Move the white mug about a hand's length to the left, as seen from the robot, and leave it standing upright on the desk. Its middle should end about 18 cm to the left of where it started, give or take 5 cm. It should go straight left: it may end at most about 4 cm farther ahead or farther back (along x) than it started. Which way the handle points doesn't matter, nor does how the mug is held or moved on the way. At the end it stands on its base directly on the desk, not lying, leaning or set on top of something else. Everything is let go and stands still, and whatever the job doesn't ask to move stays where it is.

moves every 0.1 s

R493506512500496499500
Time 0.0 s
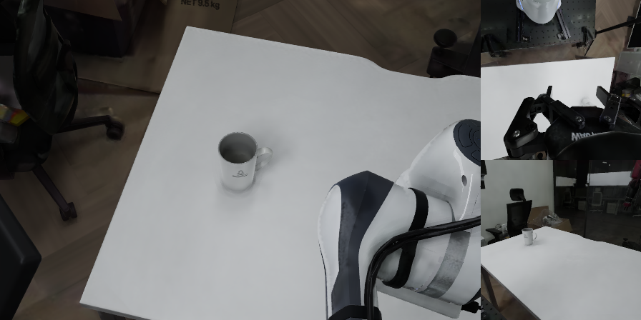C557 R541724350480598505406480528088e526657231

R486511524501491498500
R485512526501491498500
R480515533500489497493
R478517537500487498493
R475517543501485498494
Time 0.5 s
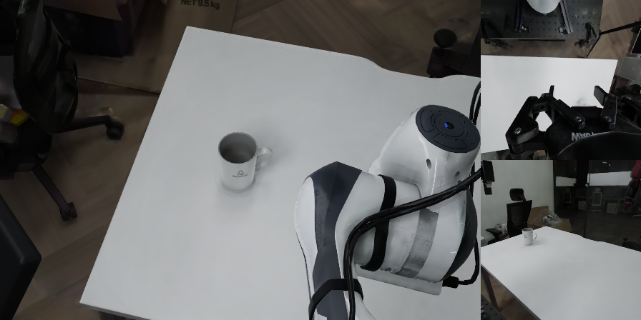C557 R537729359484599504403484517081e529652237

R479512536501488499500
R479511537500488499500
R478512539501487498500
R475513544501486498500
R478510536501489499500
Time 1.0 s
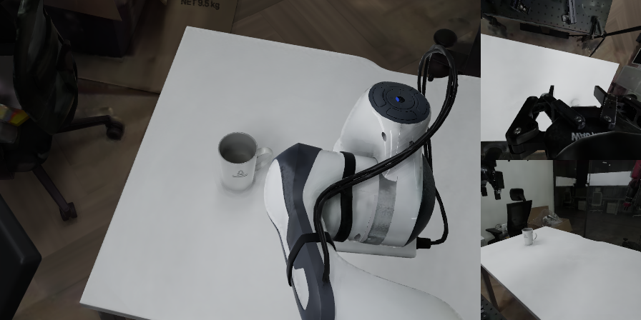C557 R530735370487599503401487503081e533644251

R478512538500488499492
R477513540501487499492
R475515544501485498494
R479512536501488498500
R479514538501488498500
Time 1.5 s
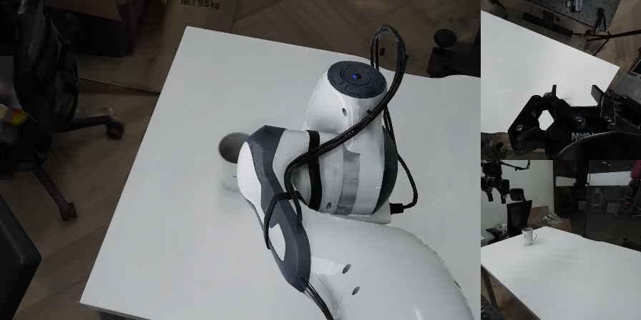C557 R523741382490599502401490488072e533639266

R479515540501487498500
R478517544501486497500
R482513536501488497500
R482515538501488496492
R482516540501486496492
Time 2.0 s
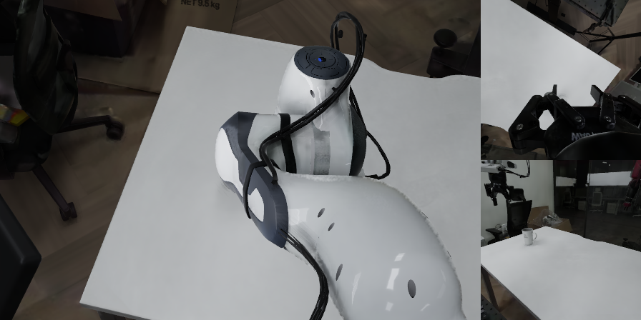C557 R516747393492600501404493475067e532637282

R480518544502485496494
R483514537502488497500
R483516538501488496500
R482517540502486496500
R480519544502485496500
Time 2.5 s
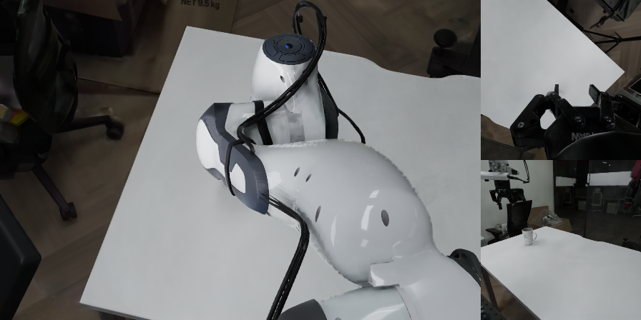C557 R510754405496600501408496461064e531638296

R483515537502488497500
R482517538501487496492
R482518540502486496492
R479520544502485496494
R482517537502488497500
